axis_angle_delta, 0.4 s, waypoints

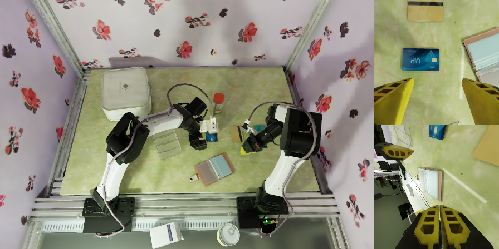R 214 -251 63, -32 69 -65, 27 -59 -76, 0. L 297 -81 45, -1 -47 -88, -100 -5 4, 84. Camera -170 0 972, 50 -1 -87, -1 -100 0

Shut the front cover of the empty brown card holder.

right position: 0.0 0.0 0.0
left position: -7.1 1.8 1.7; rotation: -0.47 -0.53 0.71 11.9; gripper: 7.6
